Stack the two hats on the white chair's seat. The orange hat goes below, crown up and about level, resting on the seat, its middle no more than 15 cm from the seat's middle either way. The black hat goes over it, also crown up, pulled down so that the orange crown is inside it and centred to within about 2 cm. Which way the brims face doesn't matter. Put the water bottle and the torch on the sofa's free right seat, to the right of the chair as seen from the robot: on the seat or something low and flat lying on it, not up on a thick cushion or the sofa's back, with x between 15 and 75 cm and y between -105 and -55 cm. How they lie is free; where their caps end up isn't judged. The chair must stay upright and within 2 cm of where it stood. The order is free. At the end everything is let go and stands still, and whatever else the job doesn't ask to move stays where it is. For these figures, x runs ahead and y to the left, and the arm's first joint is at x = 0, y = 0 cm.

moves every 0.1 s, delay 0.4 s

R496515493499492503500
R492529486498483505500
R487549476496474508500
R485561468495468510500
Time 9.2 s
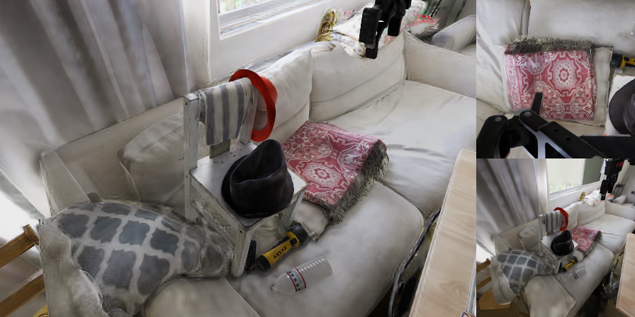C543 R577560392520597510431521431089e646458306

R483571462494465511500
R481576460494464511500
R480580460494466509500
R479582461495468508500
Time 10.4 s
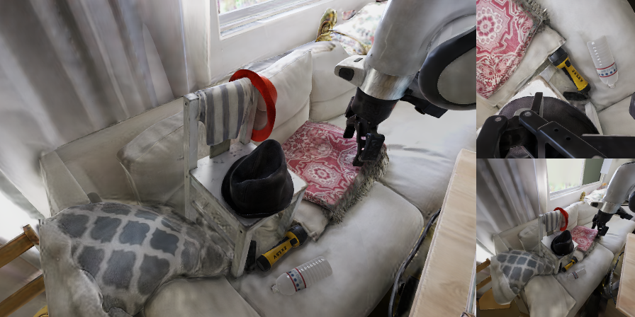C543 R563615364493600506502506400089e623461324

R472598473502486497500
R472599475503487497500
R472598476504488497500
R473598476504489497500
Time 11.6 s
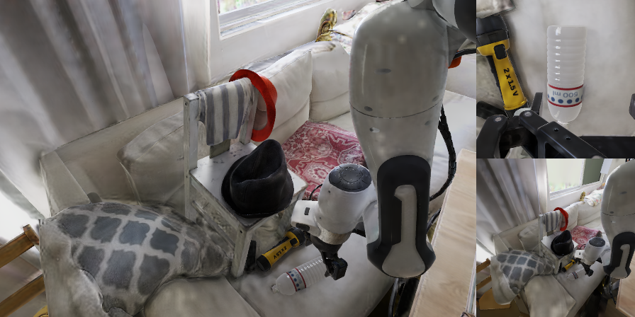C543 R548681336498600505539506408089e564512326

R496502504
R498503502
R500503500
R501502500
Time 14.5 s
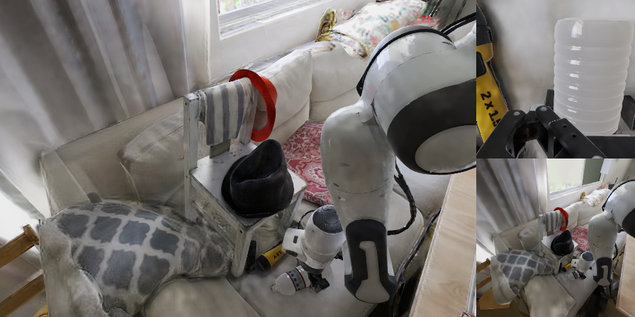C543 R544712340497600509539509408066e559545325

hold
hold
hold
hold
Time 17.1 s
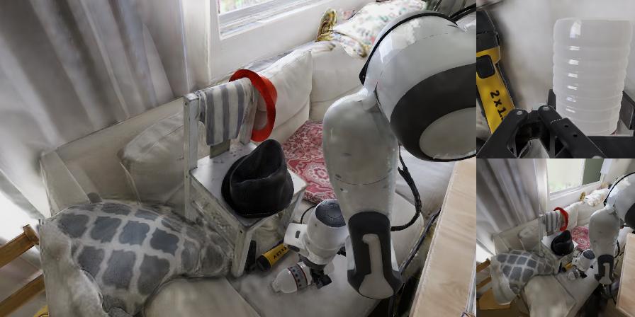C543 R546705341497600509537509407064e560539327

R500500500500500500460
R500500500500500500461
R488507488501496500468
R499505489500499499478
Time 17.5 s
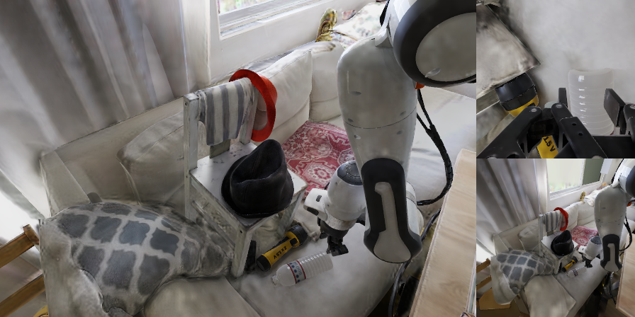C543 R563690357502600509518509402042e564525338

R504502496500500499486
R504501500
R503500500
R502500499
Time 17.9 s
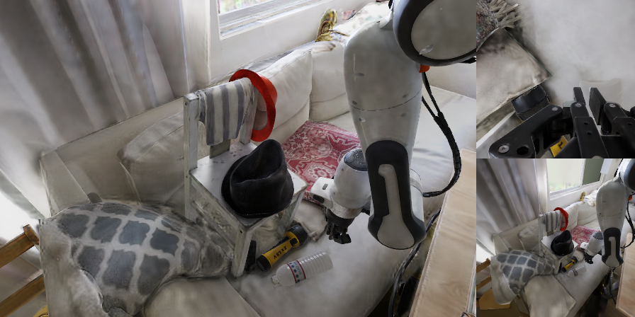C543 R565688360501600509516509402010e566522344

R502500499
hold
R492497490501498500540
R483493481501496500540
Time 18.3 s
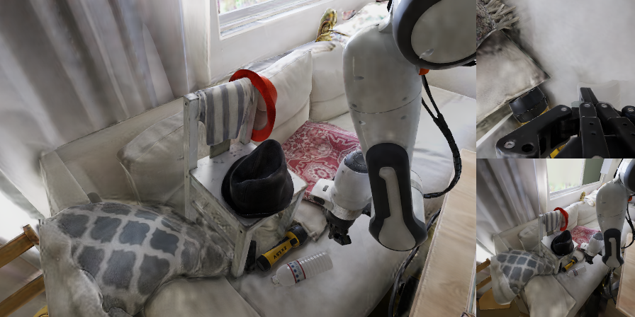C543 R565689359502600509516509402001e566522342

R467491465502492501540
R454488452503489502540
R452489450503489502540
R457490454503490501540
R473492471502494500540
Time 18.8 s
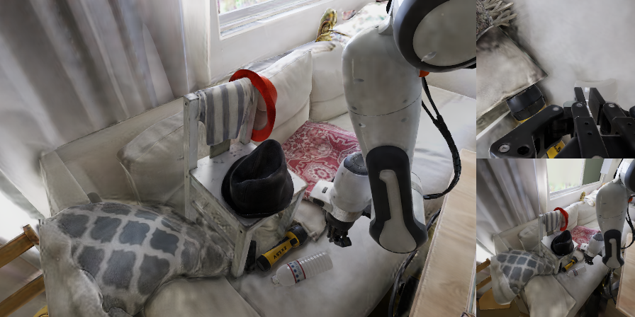C543 R564689357501600509518509402017e565522339

R487493487501497499540
R496494500500499498534
R500494506500500498525
R500494505500500498517
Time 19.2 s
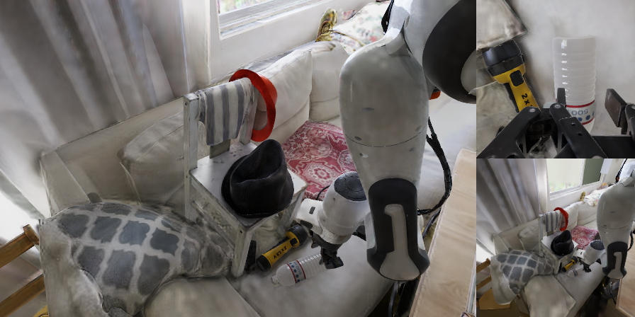C543 R551687343497599512528513405051e561522324

R499494502499500499509
R499494500
R499495499
R500496498
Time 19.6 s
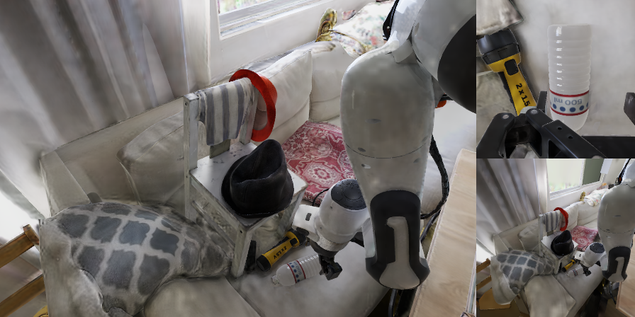C543 R549687341497599514530514405085e561521320

R502498497
R503499496
R503500497
R502500498
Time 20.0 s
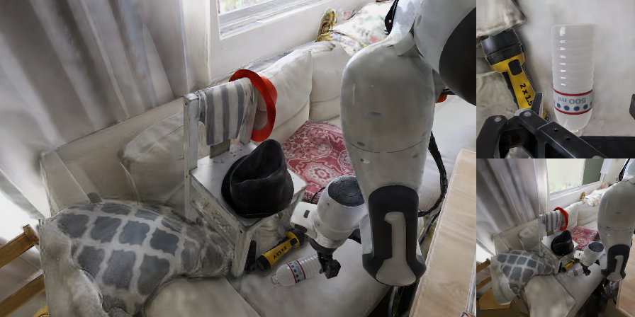C543 R548686342498599513529514405089e561520320

hold
hold
hold
hold
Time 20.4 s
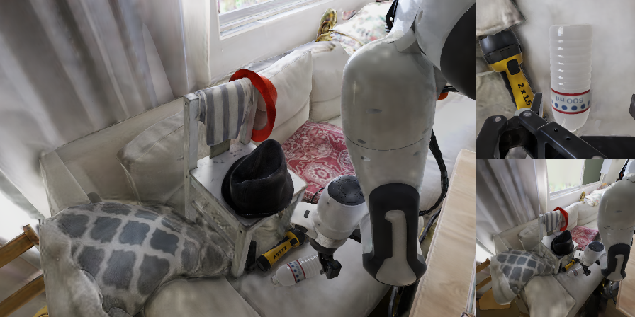C543 R548686342498599513530513405089e561520321

R498513503
R496525506500498501500
R494547510500497501500
R491567514501496501500
R491577514501497501500
R492579512501498502500
R493569509
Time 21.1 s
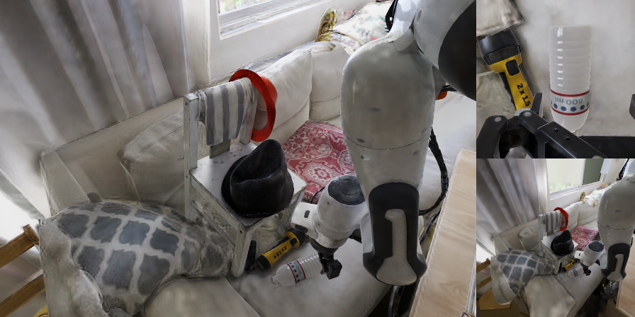C543 R549687342498599512530512406089e561521321

R493558507
R492540505
R492527503
R492518502501499502460
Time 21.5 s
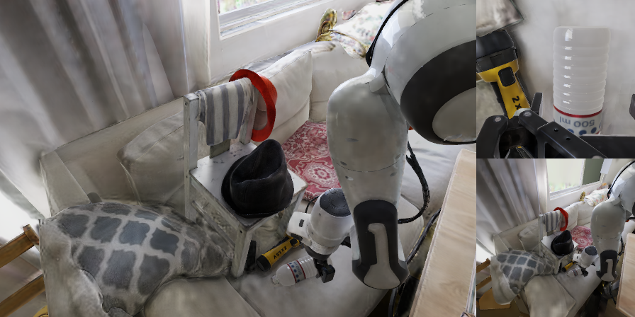C543 R548702345499599512533512406089e559535324

R494513501501499502460
R495511501501499502460
R497511500500499501460
R498510501501499501460
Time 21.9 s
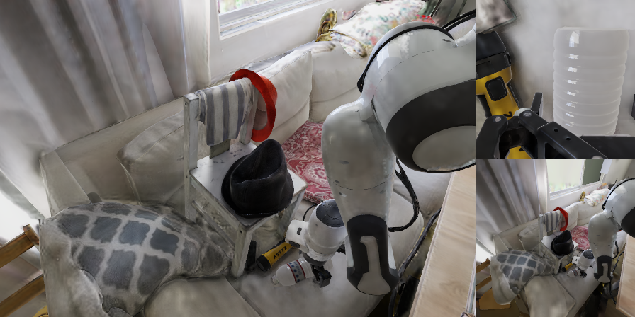C543 R547711346498599512533512406086e560545325

R498510501501500501460
R498510501501500501460
R498510501501500501460
R498510501
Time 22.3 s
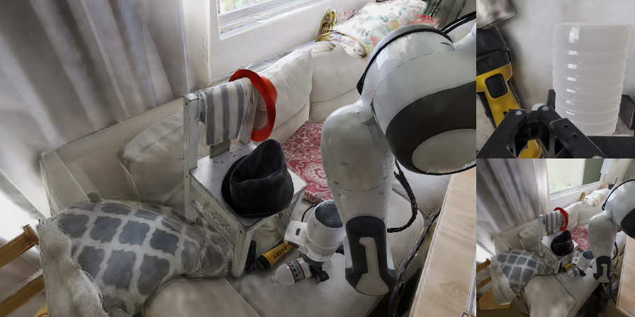C543 R546712346498599512533512406065e560546325

R498510501
R498510501
R498510501
R498510501
R498510501
R498510501
R498510501
R498510501
R498510501
R498510501
R498510501
R498510501
R498510501
R498510501
R498510501
R498510501
R498504500
R499498499
R499490498
R500482497
R502471495
R504460493
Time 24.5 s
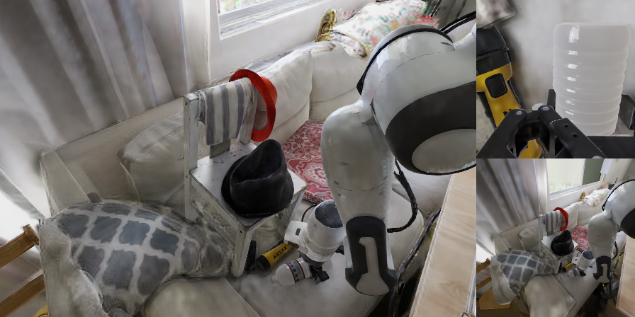C543 R546712346498599512533512406065e560546325

R506454492
R507451491
R507460494
R507470496
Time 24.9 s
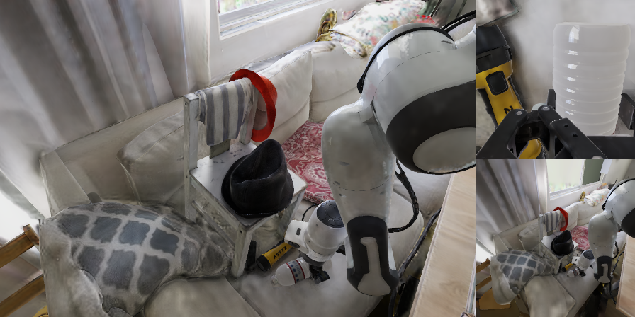C543 R546710346496599513533513407065e559544325

R506479498
R506485499
R504487500
R502489500
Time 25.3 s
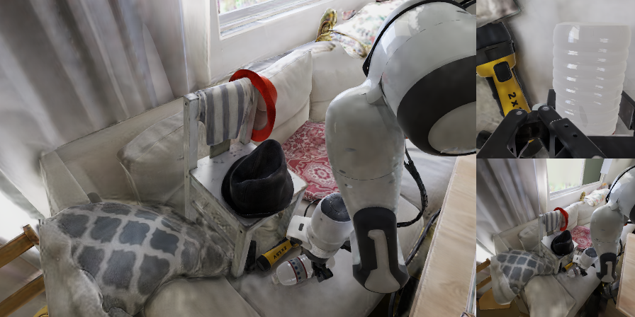C543 R546702344496599512534513407065e559536323

R501491501
R500494501
R500498501
hold
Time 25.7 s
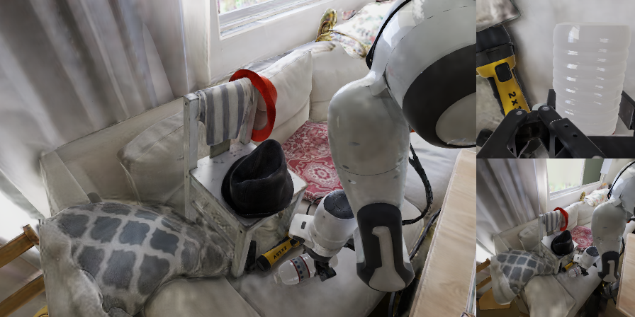C543 R548699343497599512534513407065e559533323

R500502501
R500503501
R499503501
R499503501
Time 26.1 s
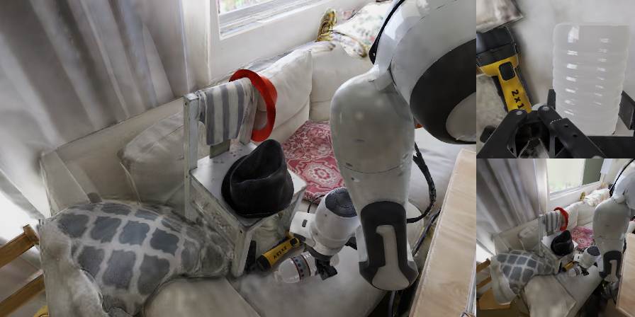C543 R548696343497599513533513407065e559531322

R499503501
R499503501
R499503501
R499503501
R512495511499504500490
R525488521499508500490
R544477535498514499490
R558465545498518499490
R565456548497520499490
R566450547496520499490
R565447544496520499490
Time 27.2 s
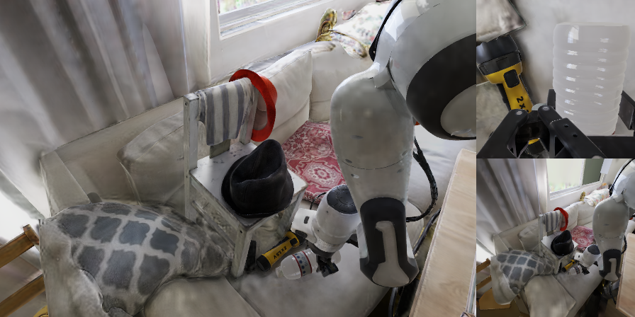C543 R551696347498599514529514405065e560530325

R564446541496521500490
R563447540496521500490
R563449540496521501490
R562451541496522501490
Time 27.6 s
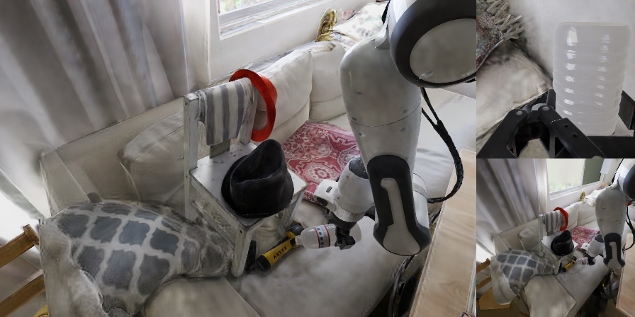C543 R570688364502599514510513401065e565524341

R563454542496524501490
R562456545496525501490
R560458547497526501490
R559461549498528502490
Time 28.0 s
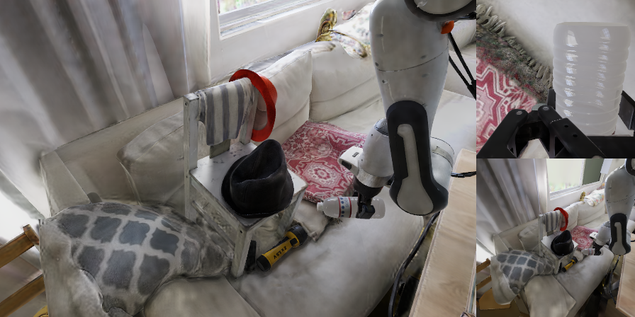C543 R592675381506599512485513402065e581511360

R558464551498529503490
R556469554499531504490
R555473558500532505490
R552479562501534505490
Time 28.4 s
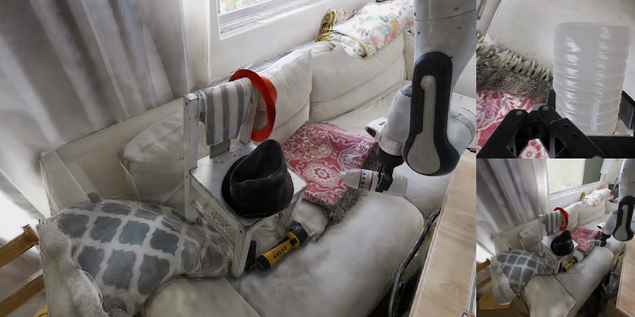C543 R612665398508599509458512410065e602500372

R550483563502535505490
R546488563502536505490
R542492563503536506490
R540498563503537506490
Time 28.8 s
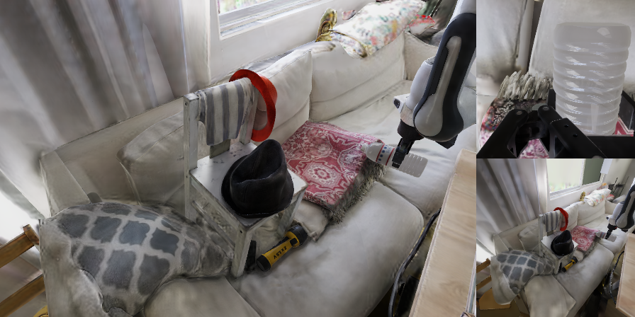C543 R629659412508599507434511426065e621493377

R539503563503537506490
R540513564503537506490
R540522566503537506490
R539538567503537507490
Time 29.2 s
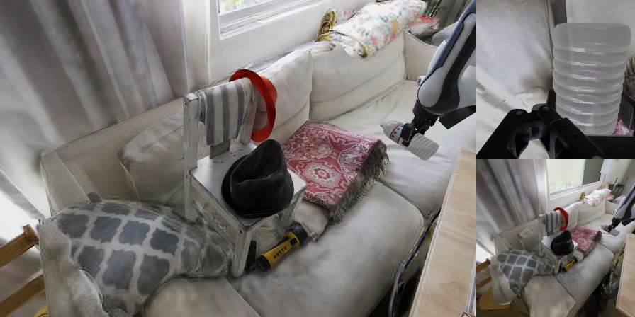C543 R645655431507599508411510456065e638492379

R538550567503536507490
R531568560502530507490
R524582553502525507490
R515594543501519506490
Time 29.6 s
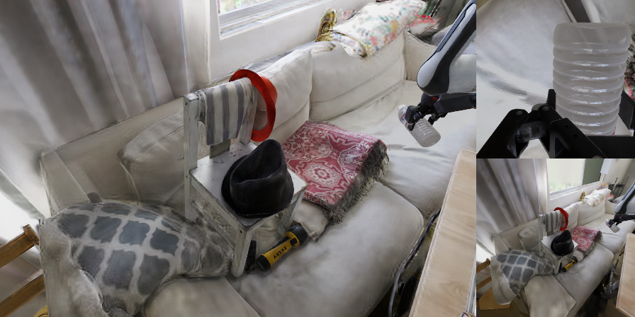C543 R661656450505599511400506498065e647500383

R509600536501515506490
R506600532501512505490
R506597531501510505490
R509583530502507504490
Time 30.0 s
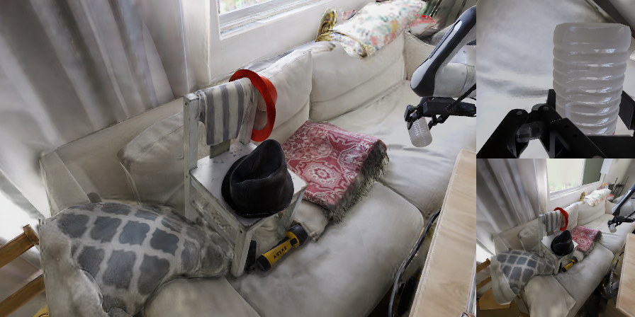C543 R670674463503599511403500526065e653519390

R512570529502505503490
R513551526502503502490
R511536524502502502490
R508521520502501501490
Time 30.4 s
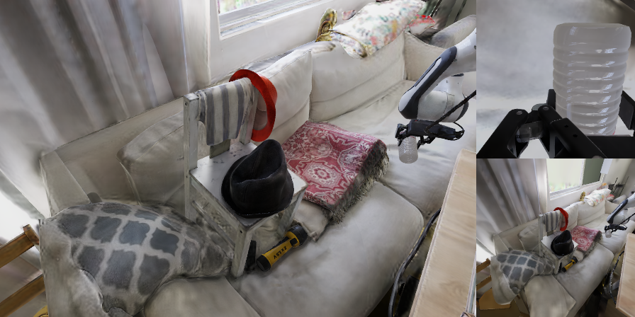C543 R671698466501599510406498534065e655543392

R506511516
R506511512
R505512505
R505511504502501501525
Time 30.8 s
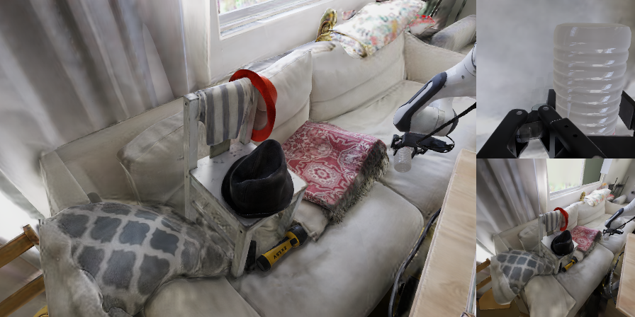C543 R673712470500600510407496537065e655562389

R505512503502501501525
R505511503502501501525
R504511502501501501518
R503507503501501501509
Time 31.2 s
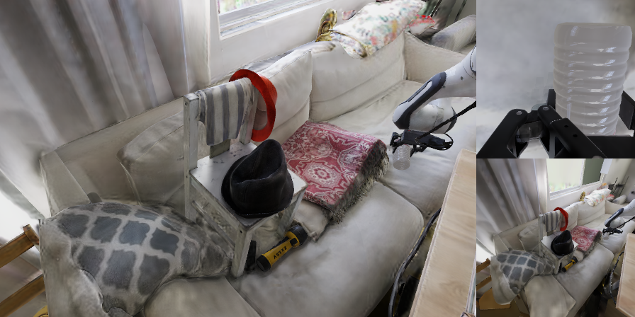C543 R673712473500599510407496537065e655565388

R502502505
R502498504
R502496503
R501496501
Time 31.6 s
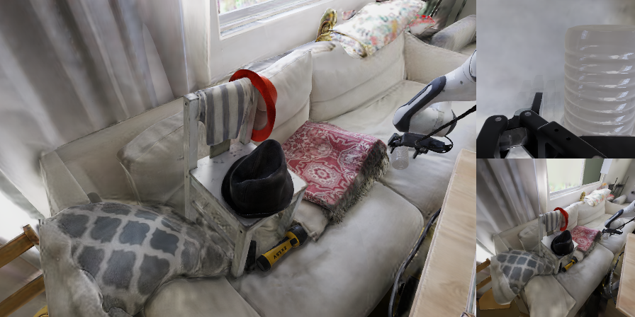C543 R674715472499599511407495538089e656568387

R500497500
R499498499
R498498498
R498498498
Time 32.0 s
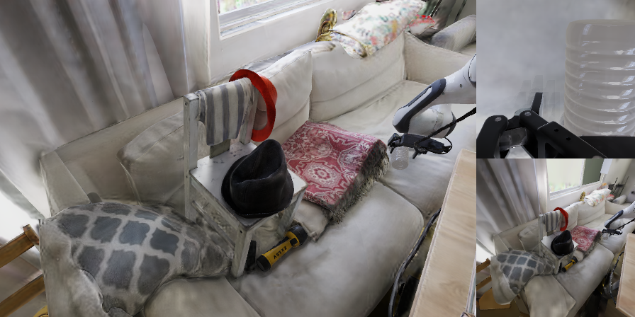C543 R675715474499599512408494538089e656570386

R498498498
R498498498
R499498498
R499499498
R499498498
R499498498
R499498498
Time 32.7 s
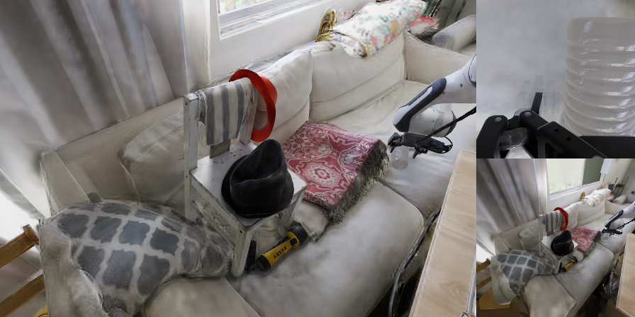C543 R675715474499599512408494538089e656570386

R499499498
hold
hold
hold
hold
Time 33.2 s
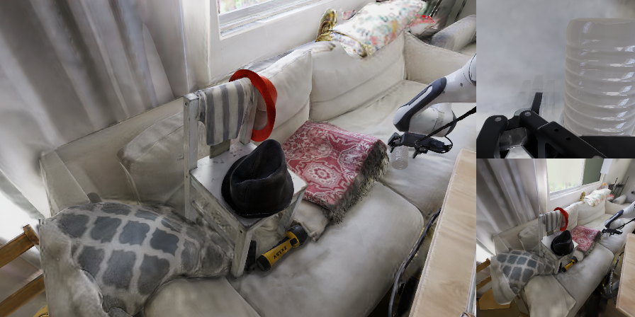C543 R675715474499599512408494538089e656569387

hold
hold
hold
hold
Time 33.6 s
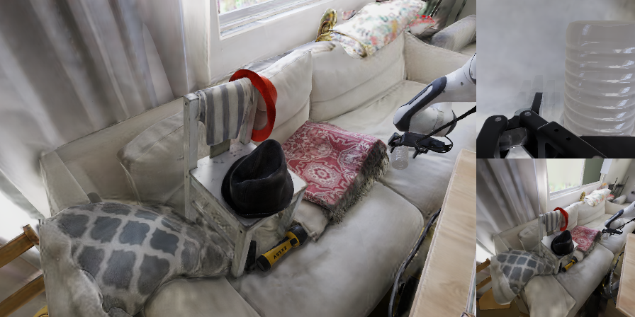C543 R674715473499599511408494538089e656568387

R501487500
R501474498
R494450495499500498462
R487431490497501497462
R474417485494502496465
R466411479492504494474
R460410473490505493483
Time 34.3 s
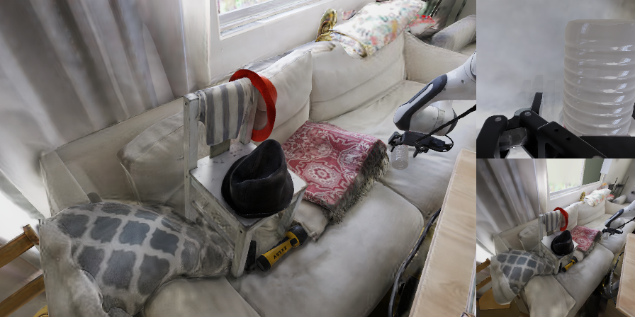C543 R674712474499599512408494538088e656564388

R458412468489506492492
R455418463489506493500
R453423460490506493500
R449430456492506495500
